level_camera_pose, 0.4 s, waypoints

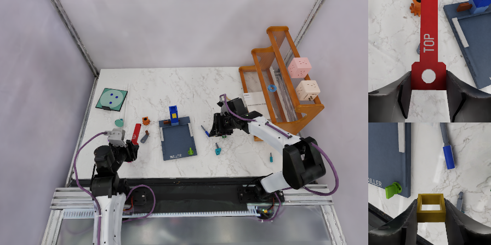R 133 865 437, -52 80 31, 85 47 24, 31. L -242 832 361, 23 40 89, 97 -18 -17, 41. Camera 953, -1 87 50, 100 1 0
R533716359448580531585547524031 L439708340523540589597482483041

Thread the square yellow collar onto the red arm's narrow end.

R519710361435566538575563517000 L452703335535538586593474473000
